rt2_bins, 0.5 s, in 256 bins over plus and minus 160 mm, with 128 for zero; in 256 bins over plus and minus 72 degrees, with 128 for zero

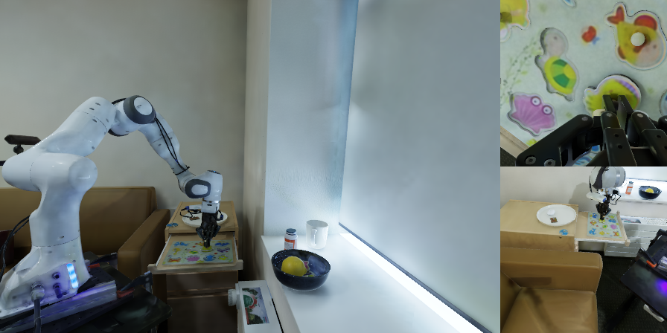R 553 -15 -7, -12 5 -99, 98 -14 -13, 11. Camera -204 -851 506, 79 60 -13, 61 -79 0

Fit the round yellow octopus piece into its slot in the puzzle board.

0 128 128 127 128 128 128 254
